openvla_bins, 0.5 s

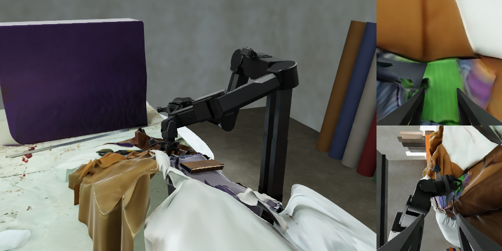R -93 -41 1983, -23 46 -86, 4 88 47, 44. L -92 168 1771, 0 100 -3, -50 3 87, 43. Camera 831, 0 -94 -34

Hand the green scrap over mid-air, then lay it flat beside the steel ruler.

128 128 128 128 128 128 113 129 127 127 129 128 128 149
